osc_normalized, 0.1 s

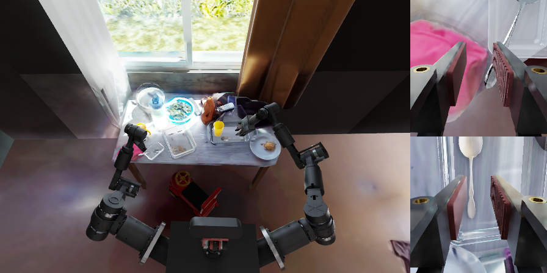R 681 -184 129, 27 23 -93, 95 8 29, 24. L 552 460 88, 20 6 -98, -66 -73 -18, 26. Camera -144 41 1381, 53 0 -85, 2 -100 2

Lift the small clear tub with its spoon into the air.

[0.000, 0.000, 0.000, 0.000, 0.000, 0.000, 0.39, 0.033, -0.034, 0.014, -0.178, -0.020, -0.018, 0.34]
